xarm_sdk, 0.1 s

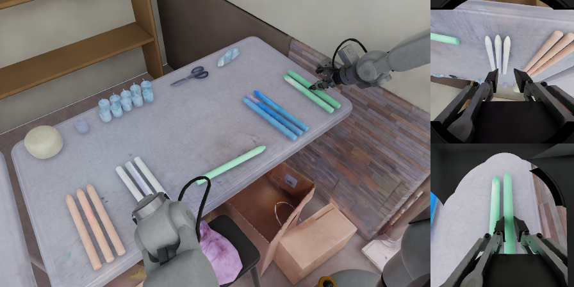R 685 -300 24, 64 -1 -77, 8 -99 8, 21. L 523 473 118, 63 -1 -78, -13 98 -12, 36. Camera 125 513 834, 52 -33 -79, -54 -84 -1
right.set_servo_cartesian([685.4, -300.3, 23.9, 174.0, -39.6, 8.2])
right.set_gripper_position(179)
left.set_servo_cartesian([522.9, 472.7, 118.1, -171.4, 38.1, -167.1])
left.set_gripper_position(309)

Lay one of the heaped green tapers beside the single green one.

right.set_servo_cartesian([687.3, -300.3, 17.1, 173.9, -39.9, 8.4])
right.set_gripper_position(0)
left.set_servo_cartesian([523.0, 472.6, 118.2, -171.5, 38.2, -167.2])
left.set_gripper_position(314)
